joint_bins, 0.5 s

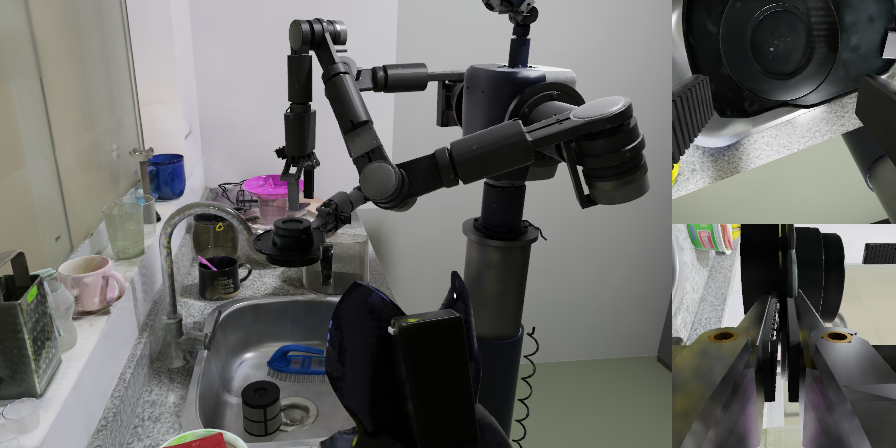R joints -2 95 -56 -101 -49 71 59, 480 50 399, 47 88 4, -2 -3 100, 4. L joints -156 -108 126 -82 -41 138 -39, 508 148 494, 1 -1 -100, -42 -91 0, 73. Camera 545 1217 839, -10 -93 -34, -99 10 0

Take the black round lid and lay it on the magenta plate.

184 54 60 133 54 143 203 0 128 128 128 128 128 128 128 255
